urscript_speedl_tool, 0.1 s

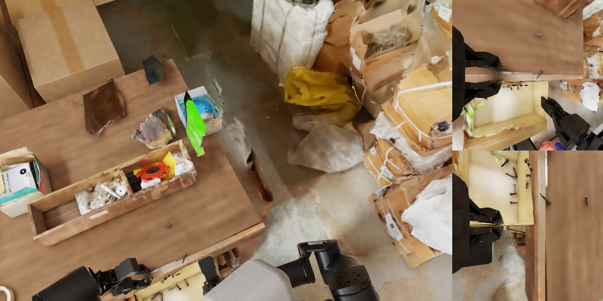R -53 1392 192, -15 92 36, 91 -1 41, 3. L -274 1338 202, 52 82 24, 42 0 -91, 21. Camera 2140, 0 88 47, 100 0 0

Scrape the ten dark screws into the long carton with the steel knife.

speedl(in_tool([0.000, 0.000, 0.000, 0.00, 0.00, 0.00]), a=5) # right
rq_move(255) # right
speedl(in_tool([-0.015, 0.054, 0.011, -0.14, -0.05, 0.06]), a=5) # left
rq_move(255) # left
